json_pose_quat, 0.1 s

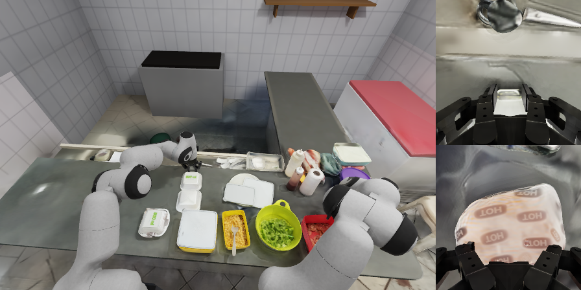R 442 -777 28, 0 0 -100, -90 -44 0, 71. L 700 153 19, 0 0 -100, 4 -100 0, 34. Camera -60 -70 1072, 69 5 -72, 7 -100 0
{"right": {"position": [0.442, -0.777, 0.028], "rotation": [0.001, -0.850, 0.527, 0.000], "gripper": 0.071}, "left": {"position": [0.700, 0.153, 0.019], "rotation": [0.001, 1.000, 0.018, -0.001], "gripper": 0.034}}

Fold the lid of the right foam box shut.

{"right": {"position": [0.442, -0.777, 0.058], "rotation": [0.001, -0.850, 0.526, 0.001]}, "left": {"position": [0.699, 0.153, 0.049], "rotation": [0.001, 1.000, 0.018, 0.001], "gripper": 0.033}}
